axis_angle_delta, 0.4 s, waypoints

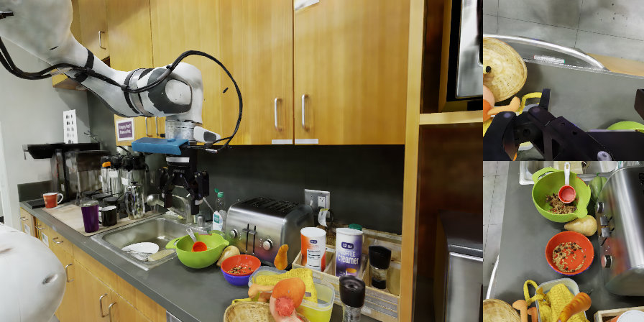R 355 0 317, -5 6 -100, 5 100 5, 84. Camera -91 -391 489, 89 44 -9, 44 -90 -3

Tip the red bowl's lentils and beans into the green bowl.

position: 5.1 -1.6 -4.0; rotation: 0.11 -0.14 -0.98 11.8; gripper: 4.3
